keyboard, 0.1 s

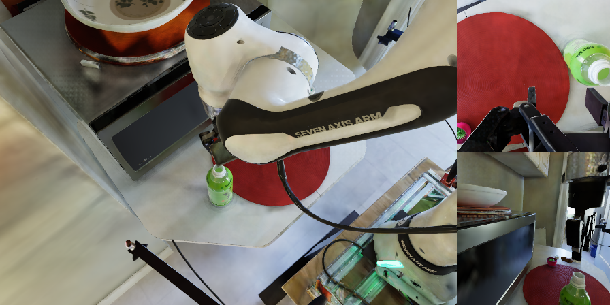R 21 591 307, 12 99 -1, -93 11 -34, 58. Camera 826, 0 89 45, 100 0 0

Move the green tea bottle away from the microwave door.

> a5 r1 s5 q1 j1 x1
